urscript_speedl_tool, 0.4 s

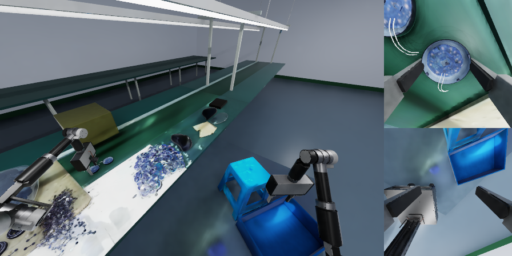R 411 645 313, 1 100 -2, 100 -1 0, 82. L -635 695 533, -1 100 0, 21 0 -98, 63. Base. Camera 700, 0 58 82, 100 0 0

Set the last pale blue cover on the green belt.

speedl(in_tool([0.000, 0.000, 0.000, 0.00, 0.00, 0.00]), a=5) # right
rq_move(1) # right
speedl(in_tool([0.000, 0.000, 0.000, 0.00, 0.00, 0.00]), a=5) # left
rq_move(7) # left
set_base([0.000, 0.000, 0.000])
